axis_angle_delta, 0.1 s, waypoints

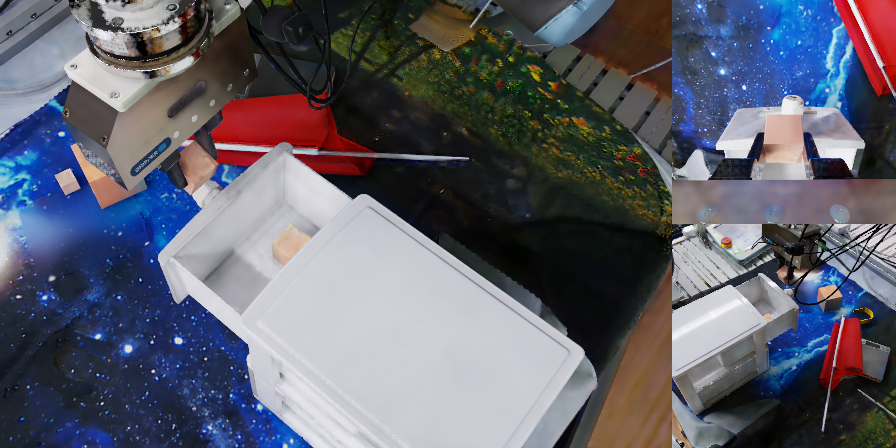R 557 24 228, -1 10 -99, -100 5 1, 30. Camera 775 327 754, -41 -28 -87, -61 79 4

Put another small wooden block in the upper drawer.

position: 1.6 6.5 0.6; rotation: -0.98 -0.17 0.13 1.9; gripper: 1.8
